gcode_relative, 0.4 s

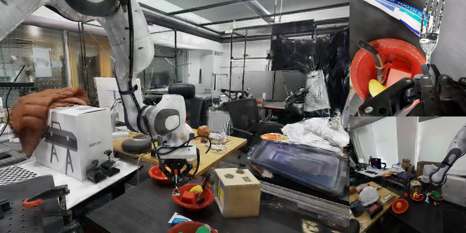R 588 47 131, 3 -2 -100, -79 62 -4, 8. Camera 160 -552 547, 56 80 -20, 82 -58 -1

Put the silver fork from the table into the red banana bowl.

G91 G1 X27.2 Y5.8 Z-9.5 A-0.3 B0.0 C-0.5 S0.3
